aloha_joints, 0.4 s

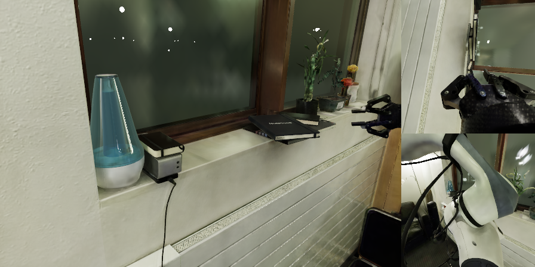R joints -30 20 -11 -123 106 108 -52, 622 -240 59, 88 45 -15, 13 9 99, 37. Camera 317 683 278, 72 -62 -31, -65 -76 0
[-0.516, 0.348, -0.185, -2.148, 1.849, 1.884, -0.915, 0.42]

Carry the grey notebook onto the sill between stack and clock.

[-0.539, 0.464, -0.184, -2.032, 1.903, 1.858, -0.900, 0.42]
